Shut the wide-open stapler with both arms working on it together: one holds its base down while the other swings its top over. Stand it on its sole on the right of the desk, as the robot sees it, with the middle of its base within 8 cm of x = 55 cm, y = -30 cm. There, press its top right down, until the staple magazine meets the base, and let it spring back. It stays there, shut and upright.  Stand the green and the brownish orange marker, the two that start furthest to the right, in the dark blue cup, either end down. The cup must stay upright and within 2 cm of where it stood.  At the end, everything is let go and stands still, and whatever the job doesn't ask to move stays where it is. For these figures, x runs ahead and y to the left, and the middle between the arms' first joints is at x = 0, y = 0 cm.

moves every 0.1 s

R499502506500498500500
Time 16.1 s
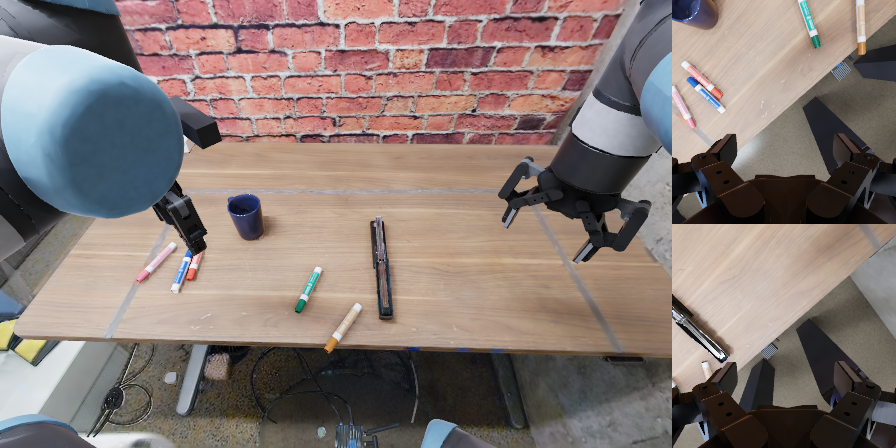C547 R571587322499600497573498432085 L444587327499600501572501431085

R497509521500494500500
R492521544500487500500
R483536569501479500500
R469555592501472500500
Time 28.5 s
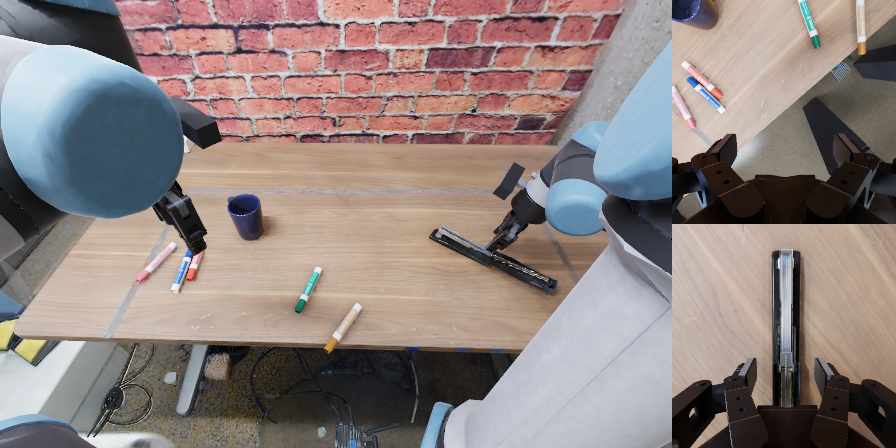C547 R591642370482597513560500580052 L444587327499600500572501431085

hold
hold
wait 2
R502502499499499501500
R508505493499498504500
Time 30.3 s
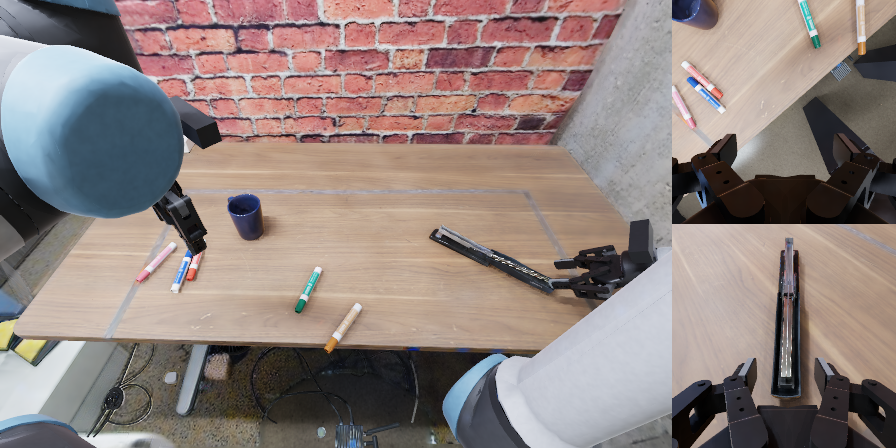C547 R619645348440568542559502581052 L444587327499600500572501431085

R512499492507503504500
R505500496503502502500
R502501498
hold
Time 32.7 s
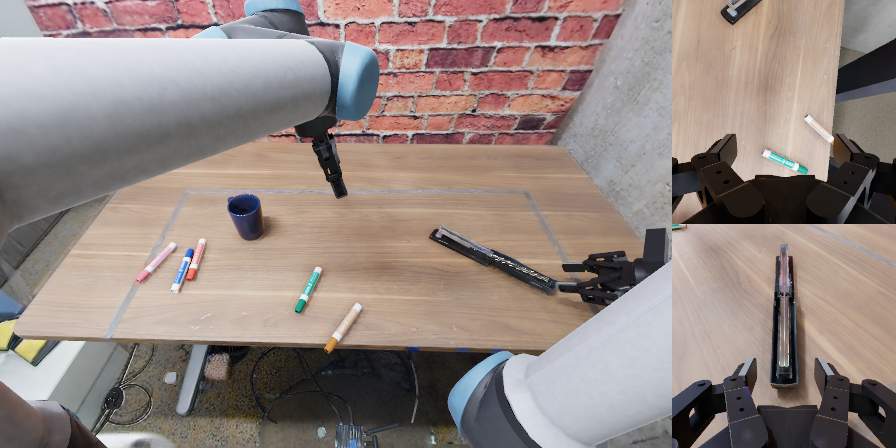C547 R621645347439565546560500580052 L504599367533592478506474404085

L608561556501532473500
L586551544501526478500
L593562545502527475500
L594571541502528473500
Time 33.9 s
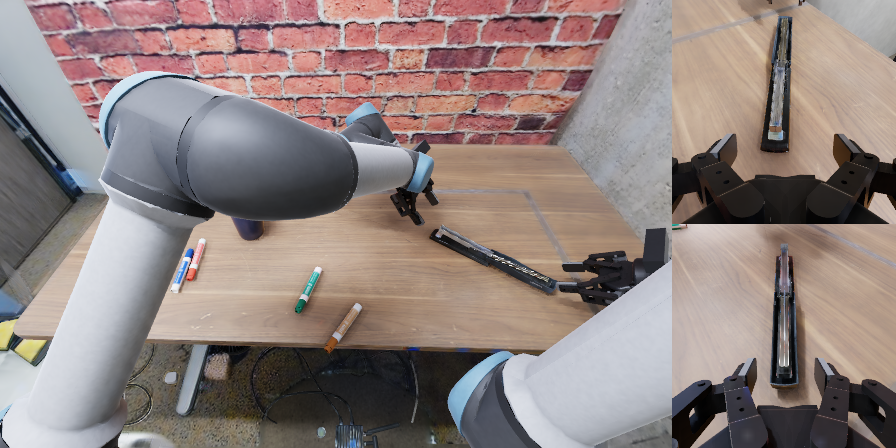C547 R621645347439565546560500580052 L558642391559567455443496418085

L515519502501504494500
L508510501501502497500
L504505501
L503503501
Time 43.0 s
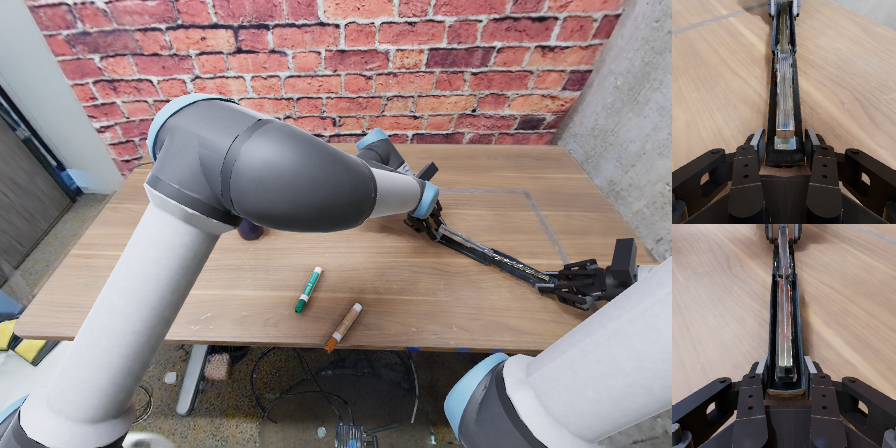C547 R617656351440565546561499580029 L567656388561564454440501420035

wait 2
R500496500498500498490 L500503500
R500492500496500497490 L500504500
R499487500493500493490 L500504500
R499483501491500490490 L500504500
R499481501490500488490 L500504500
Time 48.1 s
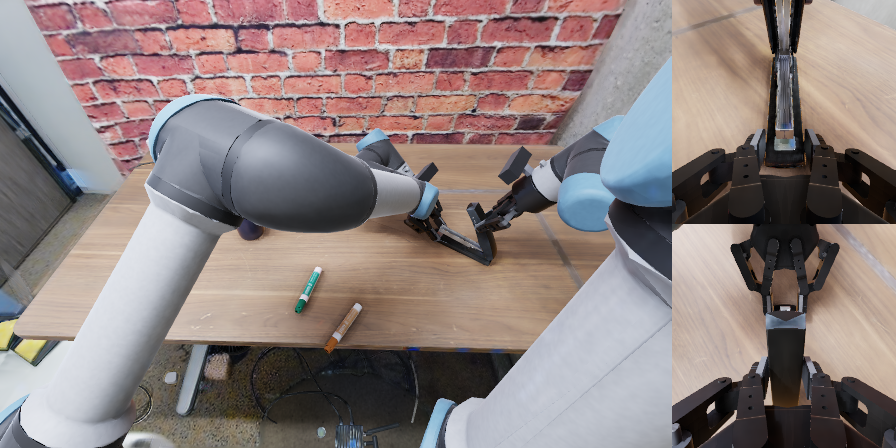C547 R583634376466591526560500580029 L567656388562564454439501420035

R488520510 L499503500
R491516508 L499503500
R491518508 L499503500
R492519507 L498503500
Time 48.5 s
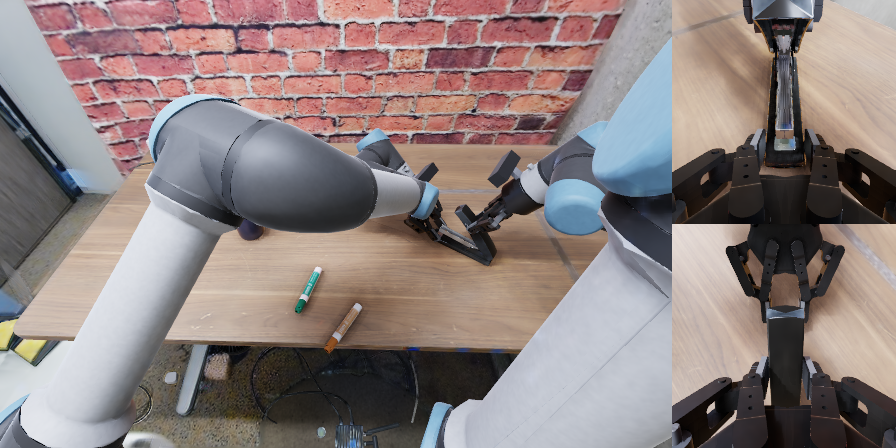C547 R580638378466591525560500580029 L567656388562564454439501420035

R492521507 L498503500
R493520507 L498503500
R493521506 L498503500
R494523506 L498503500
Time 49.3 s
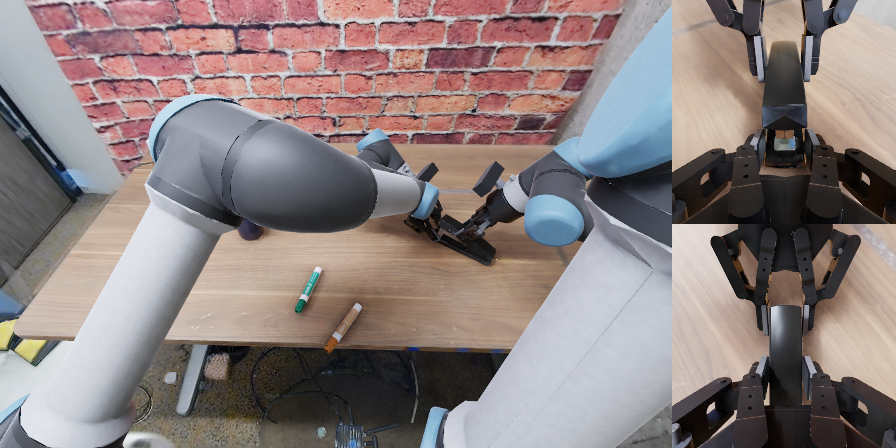C547 R577647381466591525560500580029 L567656388562564454439501420035

R498519502 L498503500
R499516502 L498503500
R500513501 L499503500
R500509501500501500520 L498503500
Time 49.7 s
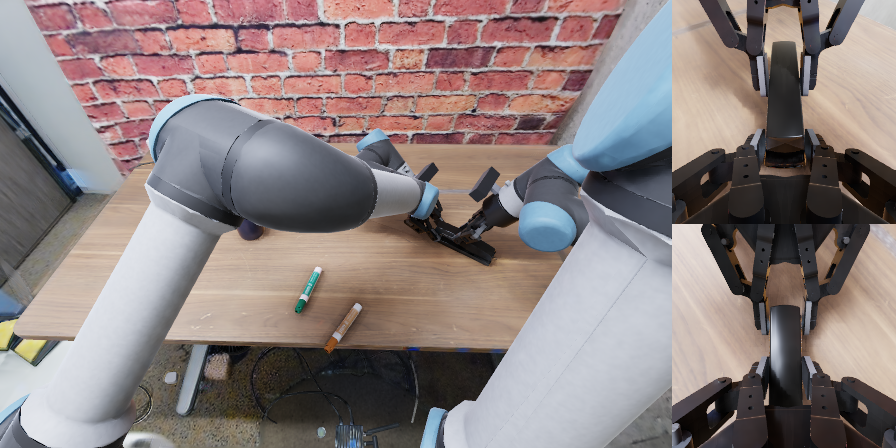C547 R576650381466591525560500580029 L567656388562564454439501420035

R500506501500501500520 L498503500
R500504501500501500520 L498503500500500501517
R500503501500500500520 L498503500500500501517
R500496501500500500516 L497499502500500501517
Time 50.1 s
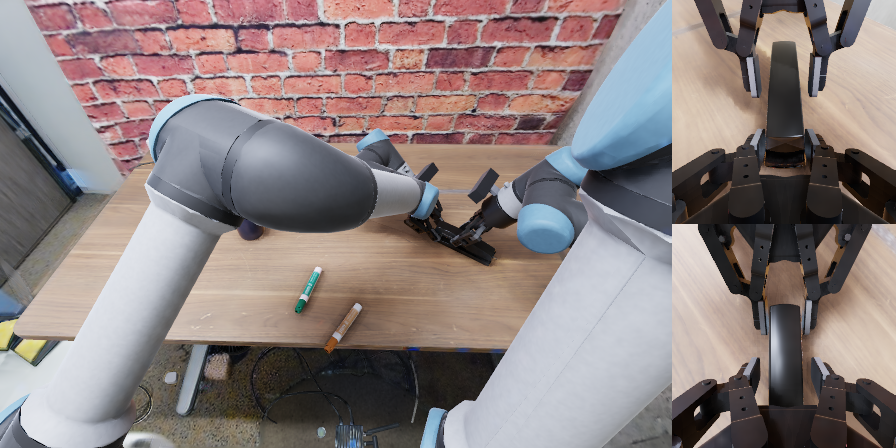C547 R576651381466591525561500580047 L567656388562564454439501420035

R500489501 L495494503500500501517
R498486503 L492490506500500501516
R497484505 L489485508
R495485506 L488481511
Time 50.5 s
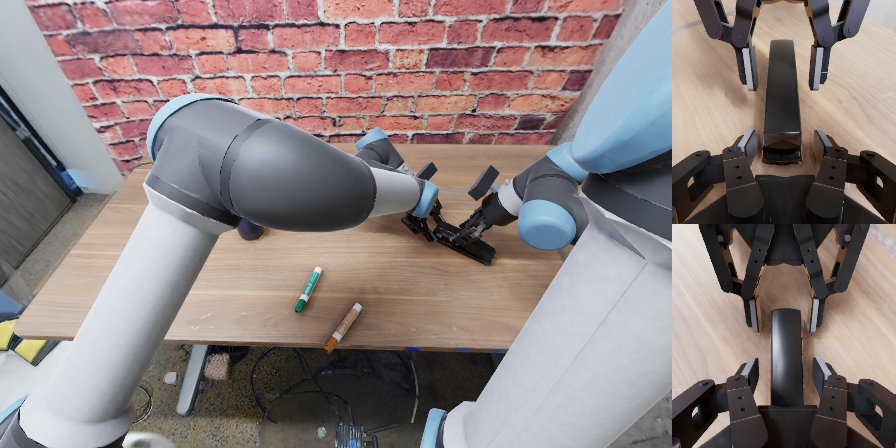C547 R575649382466591525560501580048 L566656388561564453439500421052

R495486506 L487478512
R495488506 L488479512
R496489506 L489479512
R496490507 L490480511
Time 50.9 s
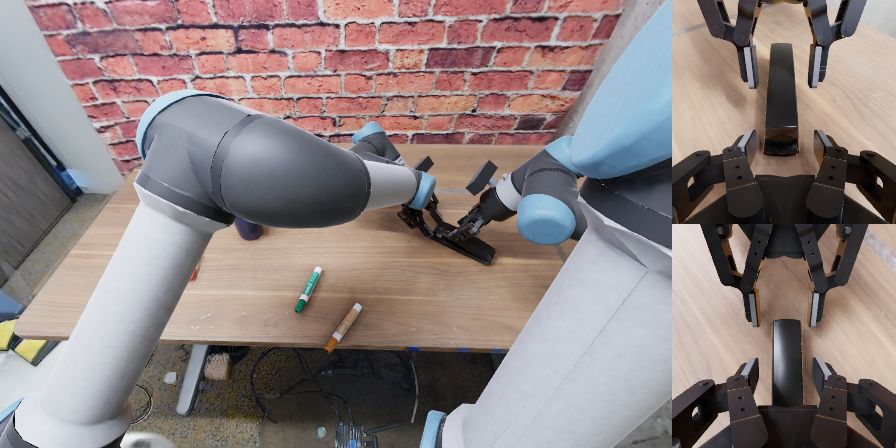C547 R574646383466591525560501580048 L563652390561564453439499421052

R496491507 L491481511
R496492506 L491481510
R496492506 L492482510
R497493505 L492483509
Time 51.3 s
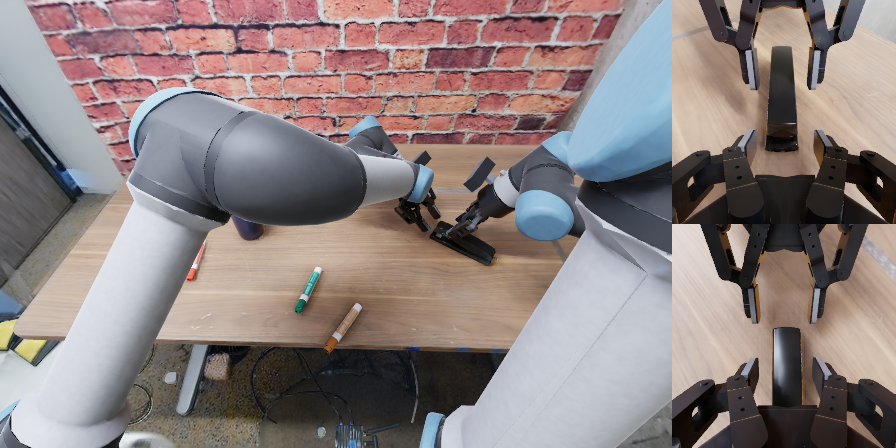C547 R573645384466591525560501580048 L561650391561564453439499421052

R497493505 L493484509
R498493505 L493485508
R498494505 L494485508
R499494504 L495487507
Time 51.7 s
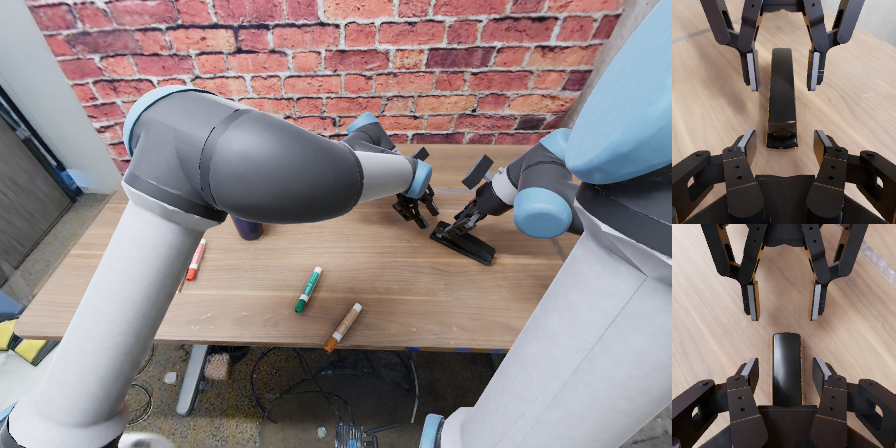C547 R572644384466591525560501580048 L560648392561564453439499421052

R499495504500500500460 L495487507
R499495504500500500460 L495488507
R499495504500500500460 L495488506
R499495504 L496488506
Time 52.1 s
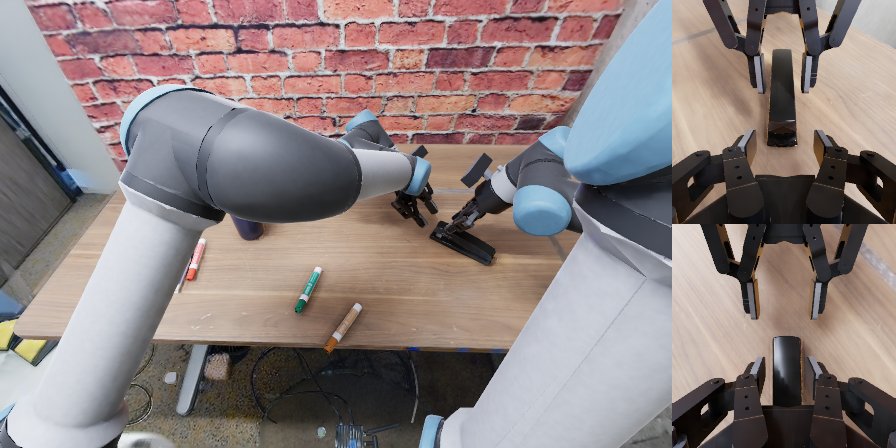C547 R571643385466591525560501580030 L559647393561564453439499421052

R499495504501500500463 L496488506
R499495504501500500477 L496488506
R499495504501500500490 L496489506
R498495504501500500492 L496489506
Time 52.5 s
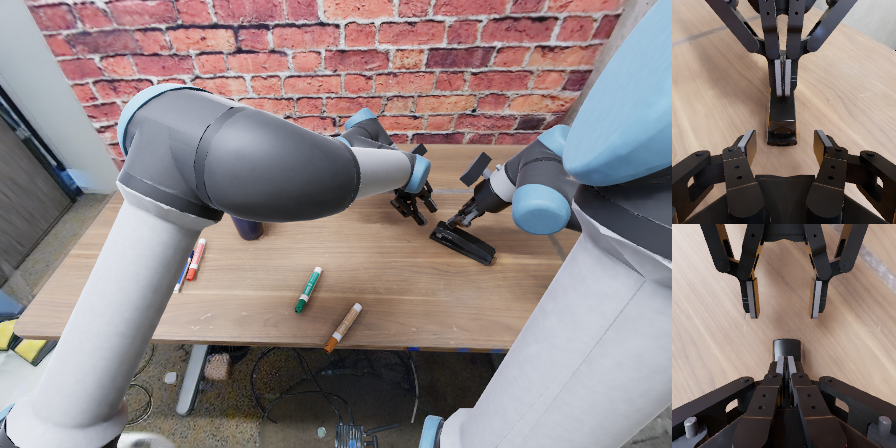C547 R570643385466591525560501580001 L559646393561564453439499421052

R498495505 L496489506
R498495504 L496489506
R499495504 L496489506
R499495504 L496489506
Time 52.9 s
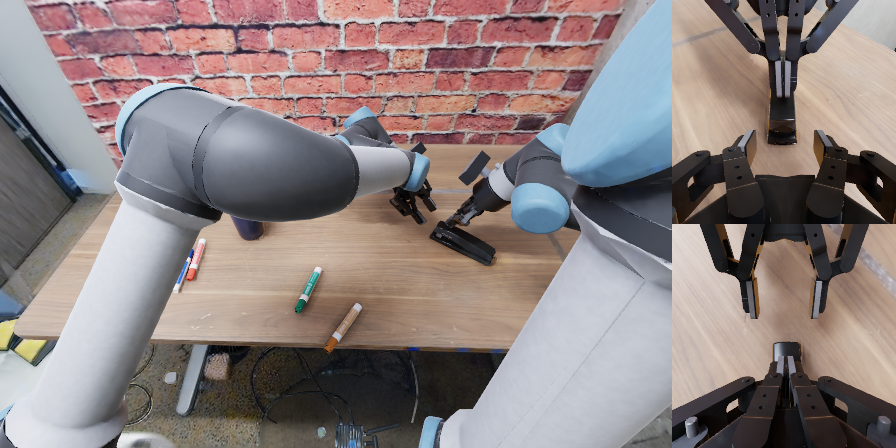C547 R570643386466591525560501580001 L558645394561564453439499421052

R499495504 L496489506
R499495504 L497489506
R499495504 L497490505
R500496503 L498490505
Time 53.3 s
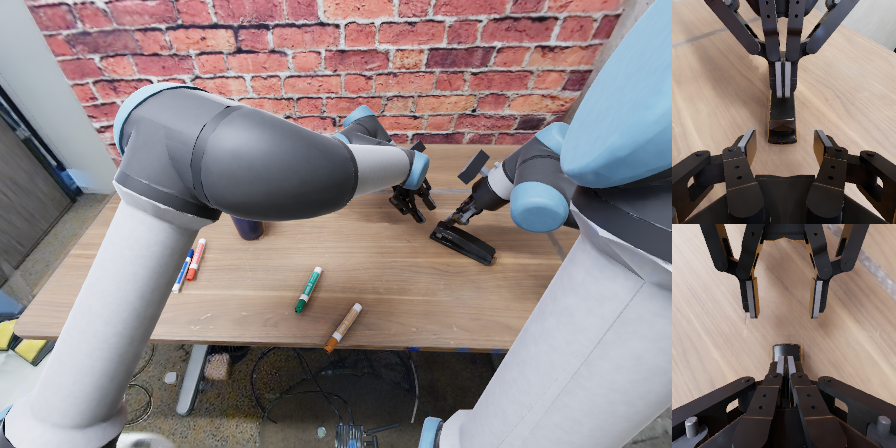C547 R569642386466591525560501580001 L558645394561564453439499421052

R500496503 L498491504
R501496502 L498491504
R501496502 L498492504
R501497502 L498494503
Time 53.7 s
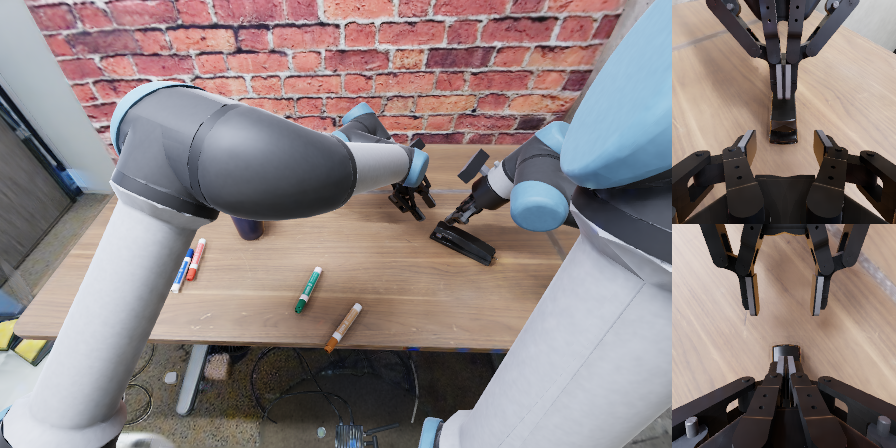C547 R569642386466591525560501580001 L557643395561564454439500421052

R501498502 L499496502
hold
hold
L501502499
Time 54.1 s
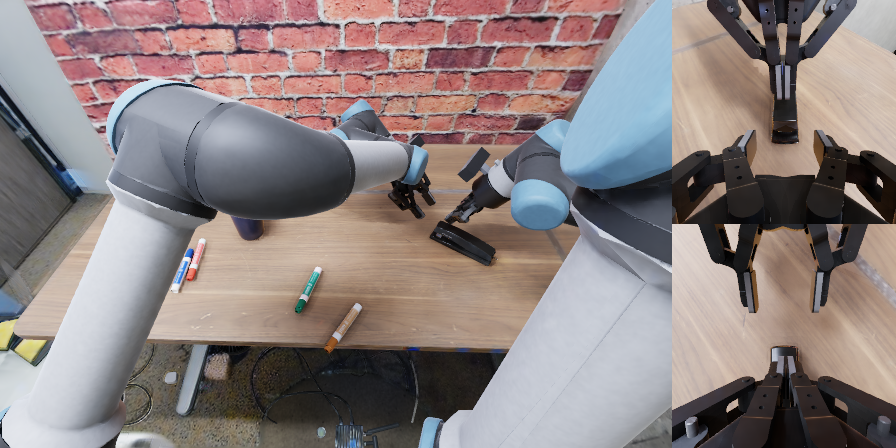C547 R570641387466590525560500580001 L557642395561564454439501420052

L501502499
L501502499
L501502499
L500502499
L500502499
L500502499
L500502499
L500502499
L500502499
L500502499
L500502500
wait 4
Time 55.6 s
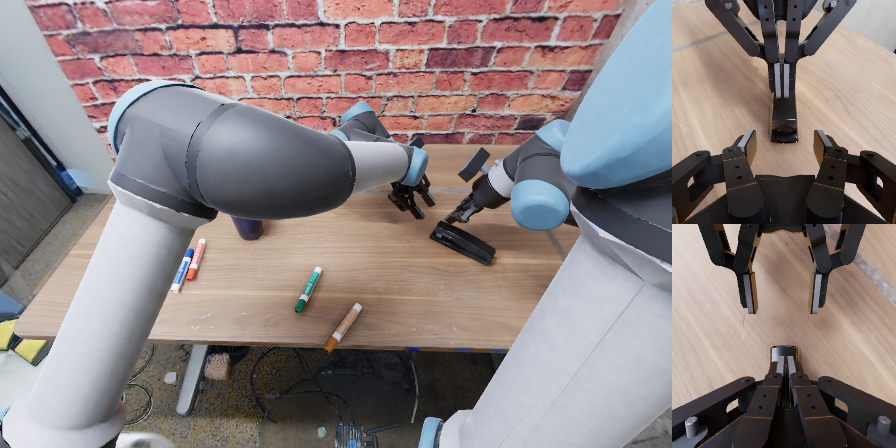C547 R570641387466590525560501580001 L557643395561564454439501420052

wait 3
R500501500
R500502500
R500503500
R500503500
R500503500
R500504500
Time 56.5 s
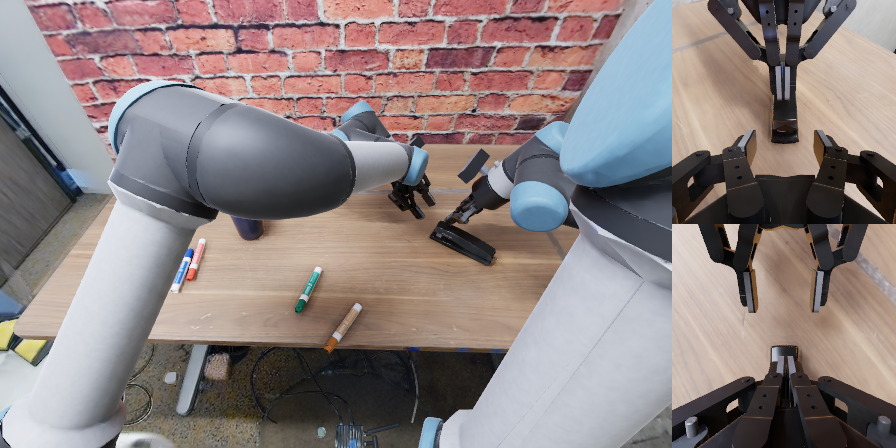C547 R570642387466590525560501580001 L557642395561564454439501420052

R500503500
R500503500
R500503500
R500504500
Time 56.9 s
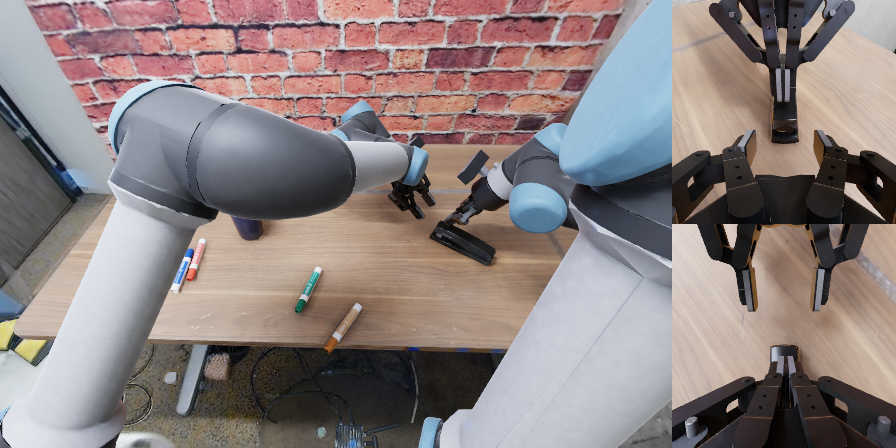C547 R570643387466590525560501580001 L557642395561564454439501420052

R500504500
R500504500
R500504500
R500503500
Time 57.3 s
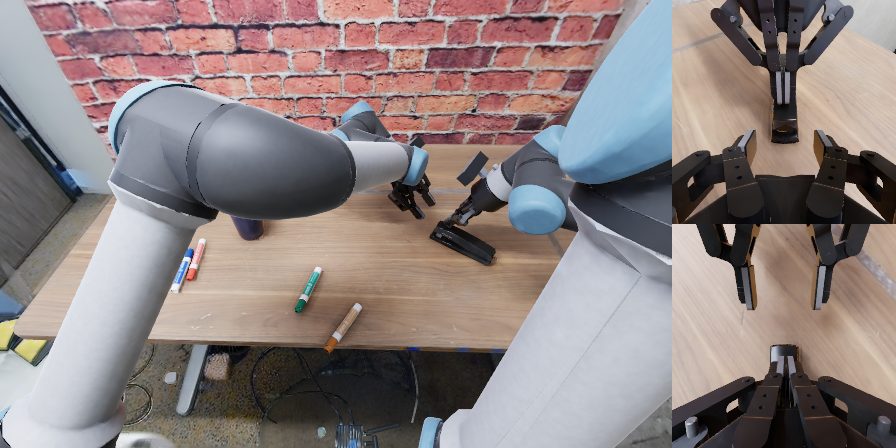C547 R570644387466590525560501580001 L557642395561564454439501420052

R500504500
R500504500
R500504500
R500504500
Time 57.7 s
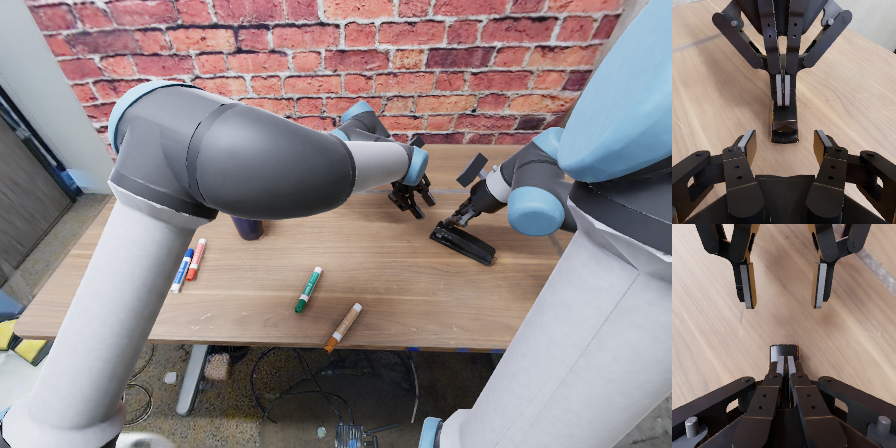C547 R570645387466590525560501580001 L557642395561564454439501420052

R500504500
R500504500
R500504500
R500504500
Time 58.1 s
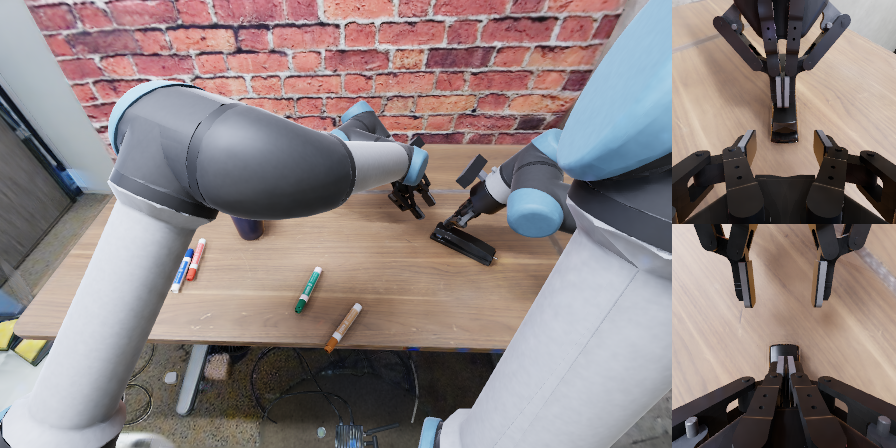C547 R570645387466590525560500580001 L557642395561564454439501420052

R500504499
R500504499
R499505499
R500505499
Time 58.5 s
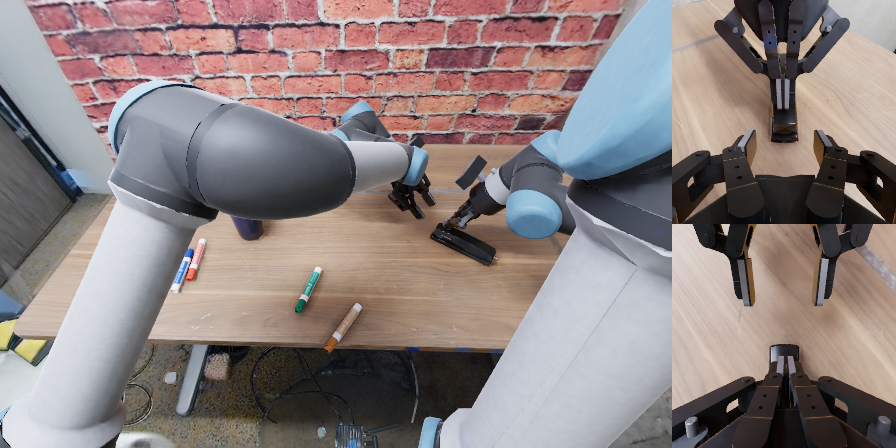C547 R570646387466590526560500580001 L557642395561564454439501420052

R500505499
R500504500
R500504500
R500504500
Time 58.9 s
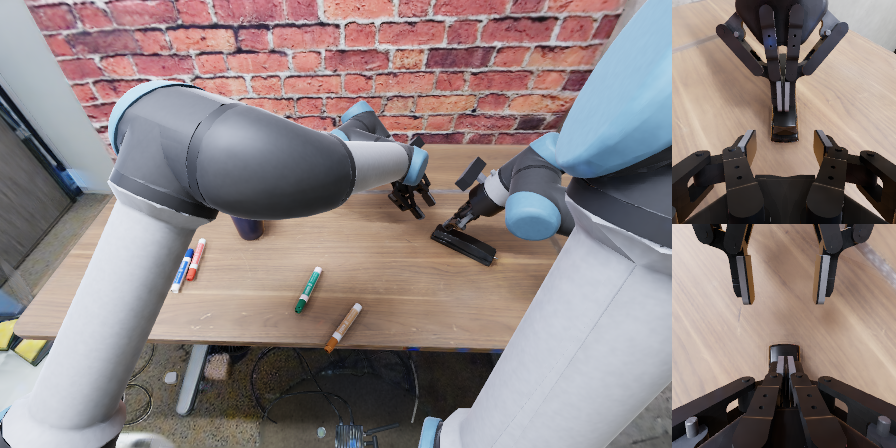C547 R570647387466590525560500580001 L557642395561564454439501420052

R500504500
R500505499
R500505499
R499505499
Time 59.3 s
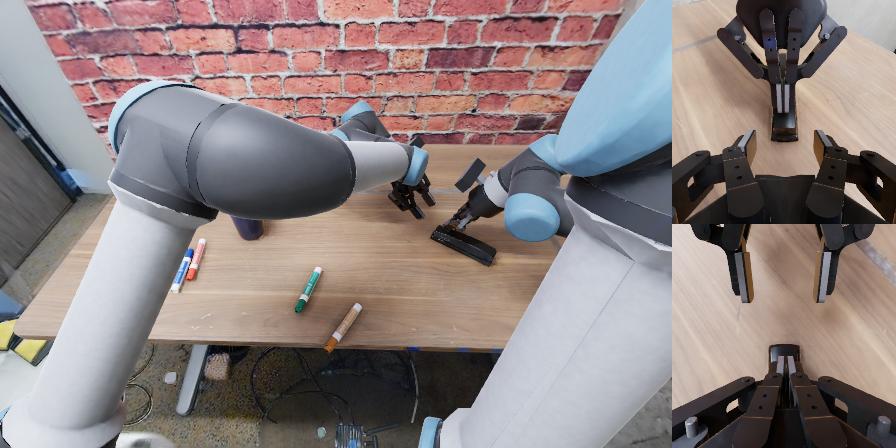C547 R570648387466590525560500580001 L557642395561564454439501420052

R500505499
R500505500
R500504500
R500504500
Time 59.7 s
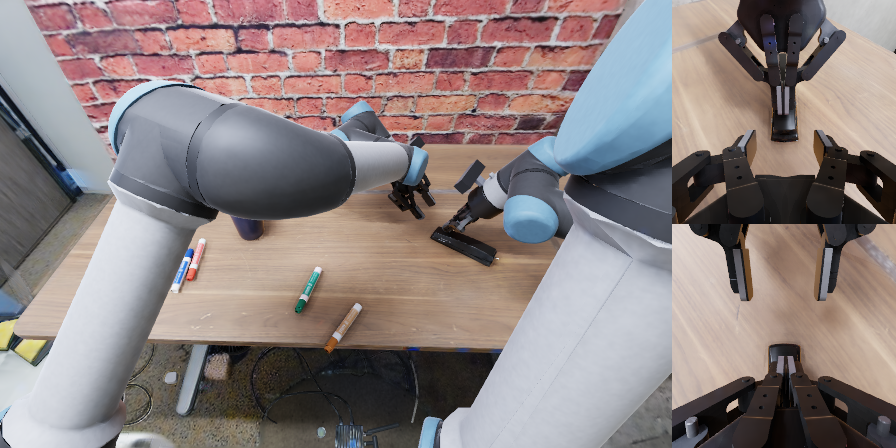C547 R570649387466590525560500580001 L557642395561564454439501420052

R500504499
R500504499
R500505499
R500505499
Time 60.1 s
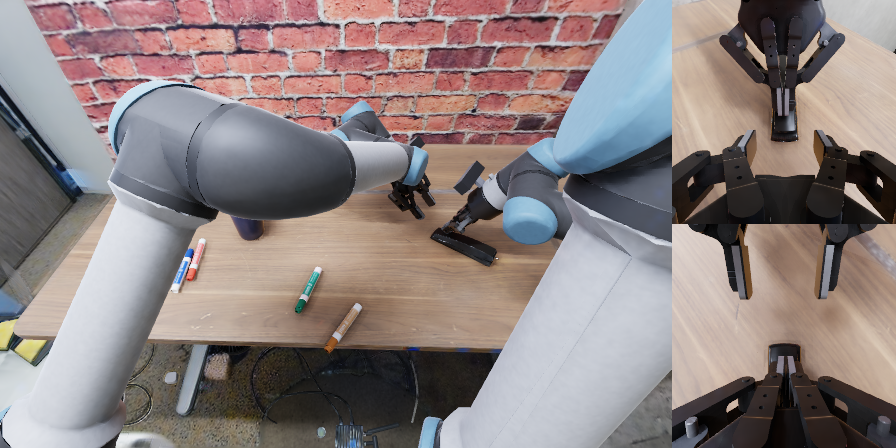C547 R570650387466590526560500580001 L557642395561564454439501420052

R500505500
R500505500
R500505500
R500500500
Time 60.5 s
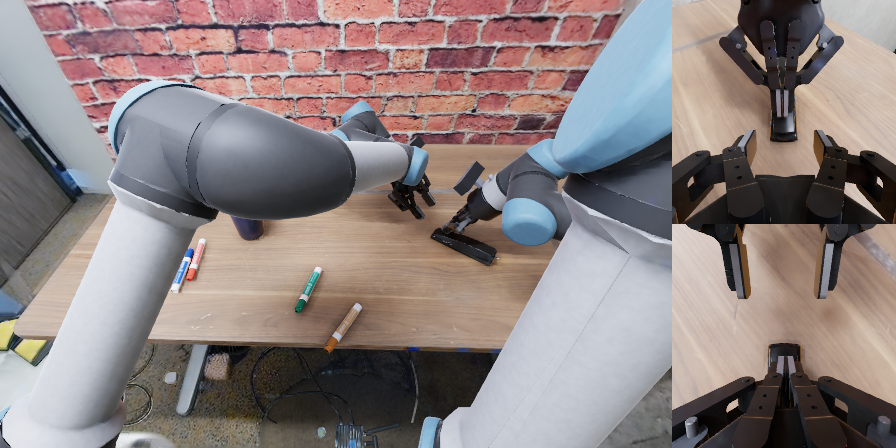C547 R570650387466590526560500580001 L557642395561564454439501420052

hold
R500499499
R500498500
R500497500
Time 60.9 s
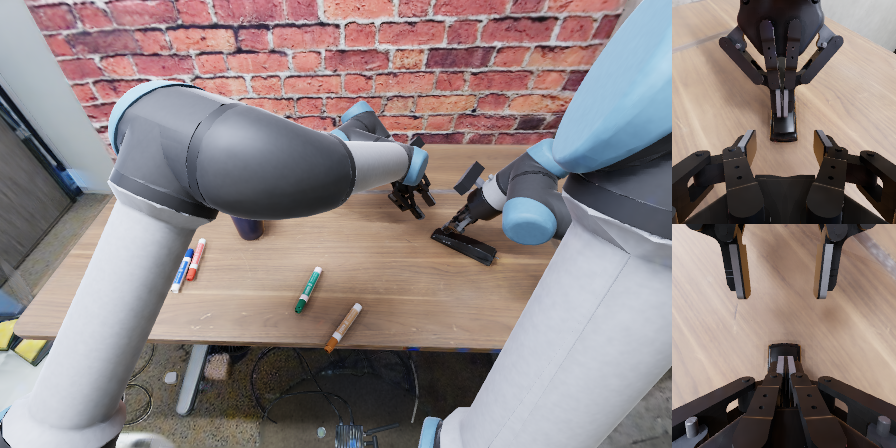C547 R570650387466590526560500580001 L557642395561564454439501420052

R500496500
R500497500
R500492501
R500487501
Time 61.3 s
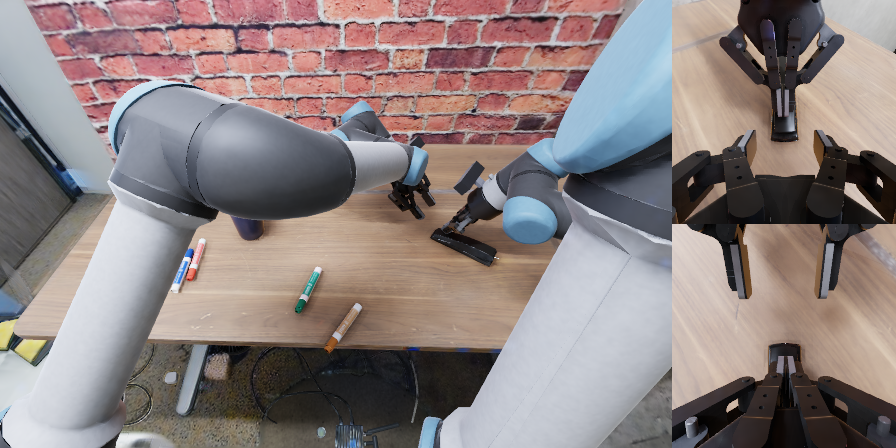C547 R570650387466590525560501580001 L557642395561564454439501420052

R501476501
R502467501
R509454497501500500540
R516445494501500499540
